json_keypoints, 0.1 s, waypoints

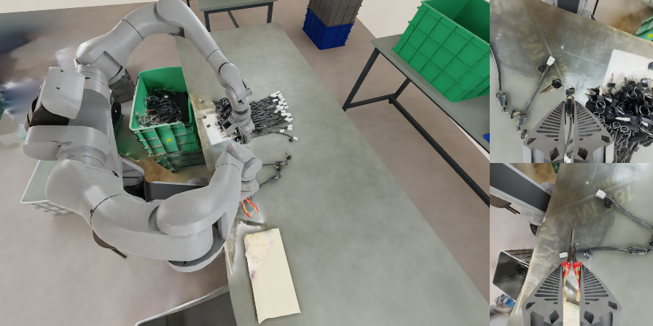R 398 -196 78, -1 -1 -100, 95 32 -1, 40. L 499 109 88, 12 4 -99, -30 95 0, 18. Camera 302 -506 949, 15 49 -86, 96 -29 1
{"right": {"points": [398.7, -194.9, 198.5, 369.6, -205.4, 78.7, 426.3, -186.5, 78.2]}, "left": {"points": [483.8, 103.7, 206.6, 492.9, 126.8, 87.7, 504.5, 90.4, 87.6]}}

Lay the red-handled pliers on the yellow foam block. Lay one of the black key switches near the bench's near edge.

{"right": {"points": [403.8, -223.0, 200.0, 394.3, -226.4, 80.0, 413.5, -220.7, 80.0]}, "left": {"points": [476.2, 109.2, 209.5, 488.9, 123.0, 90.6, 493.9, 103.6, 90.6]}}
